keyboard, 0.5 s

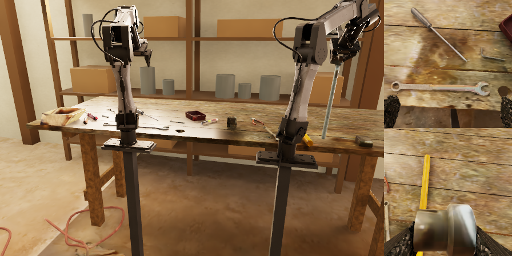R 606 94 1187, 5 75 66, 99 2 -10, 45. L -253 127 1344, 9 89 45, 98 0 -18, 94. Camera 435, 0 32 95, 100 0 0

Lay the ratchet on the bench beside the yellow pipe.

R> d13 f49 w83 k5 j1 x45
